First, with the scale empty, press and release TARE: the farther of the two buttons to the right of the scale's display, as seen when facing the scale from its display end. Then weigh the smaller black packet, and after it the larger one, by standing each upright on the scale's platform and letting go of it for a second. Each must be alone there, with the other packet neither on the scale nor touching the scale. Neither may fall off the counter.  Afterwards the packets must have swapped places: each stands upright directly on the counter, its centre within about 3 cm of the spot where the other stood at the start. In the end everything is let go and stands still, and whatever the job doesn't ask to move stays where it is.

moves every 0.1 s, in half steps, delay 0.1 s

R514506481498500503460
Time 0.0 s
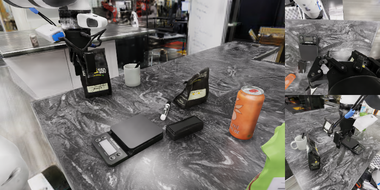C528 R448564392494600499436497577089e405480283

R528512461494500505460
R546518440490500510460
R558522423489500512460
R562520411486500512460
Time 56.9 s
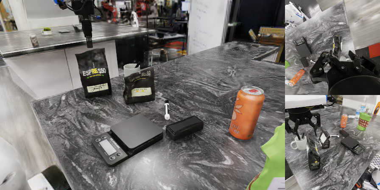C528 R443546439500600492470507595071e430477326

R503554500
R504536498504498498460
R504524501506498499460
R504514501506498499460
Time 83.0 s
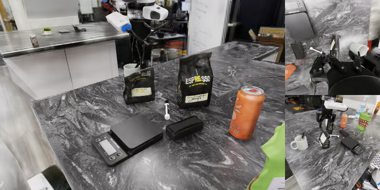C528 R494560420492599515459483589071e430475314

R496562492
R494550491
R494532491503500500460
R494520491503500500460
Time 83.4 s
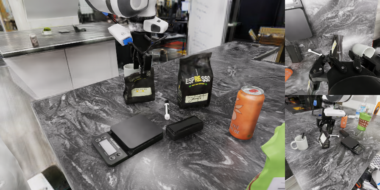C528 R494569420492599515459483590070e432475316

R496510492503498500460
R496506492501498498460
R496506492501498498460
R496506492501500498460
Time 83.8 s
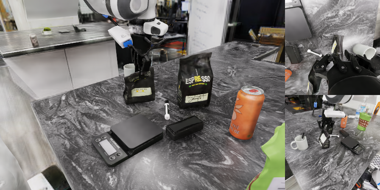C528 R494570420492599515459483590036e432475316

R496504492501500498469
R495500494500500500478
R495496494500500500487
R496498495500500500490
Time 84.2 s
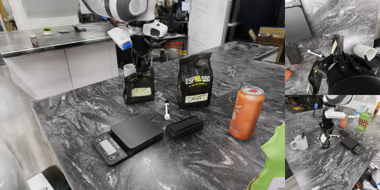C528 R494571420492598515459483589009e432475315

R500498497500500500491
R500498500500500500491
hold
hold
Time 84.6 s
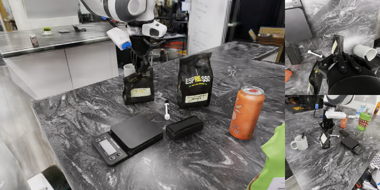C528 R493571419492599515459483589009e431475314

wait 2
R502484501
R502472501
R502450501
R502432501
R500442500
R501458498
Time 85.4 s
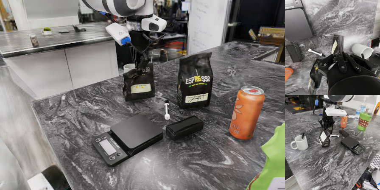C528 R493566420493598517458482589008e430475313

R501480496
R501492496495502504492
R501496496495502504492
R501496496495502504491
